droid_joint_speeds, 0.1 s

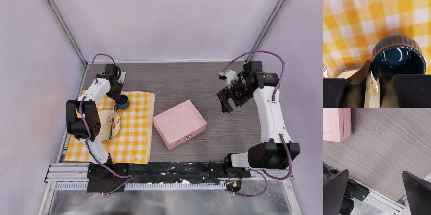R joints -4 78 86 -78 -16 -36, 256 -293 230, 32 25 -91, 58 -81 -2, 86. L joints -5 105 79 -42 -4 11, 395 294 87, 39 5 -92, -22 -97 -14, 6. Camera -168 20 947, 50 1 -87, 0 -100 -1

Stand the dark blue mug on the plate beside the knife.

[0.00, 0.00, 0.00, 0.00, 0.00, 0.00, 0.00, 0.67, -0.69, -0.62, -0.09, 0.34, 0.64, 1.00]
